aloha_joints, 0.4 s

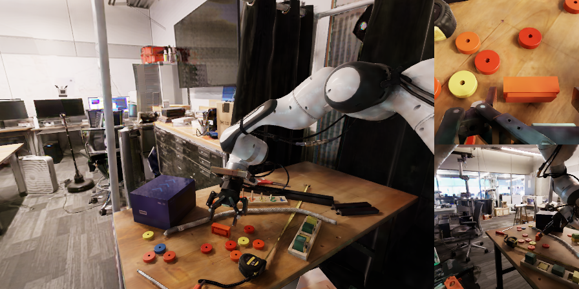R joints -27 45 19 -90 25 107 46, 605 26 35, -25 67 -70, 94 35 -1, 81. Camera 132 481 487, 71 -66 -25, -69 -72 -3
[-0.470, 0.781, 0.331, -1.579, 0.438, 1.869, 0.807, 1.00]

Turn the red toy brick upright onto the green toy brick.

[-0.463, 0.785, 0.333, -1.605, 0.434, 1.906, 0.790, 1.00]
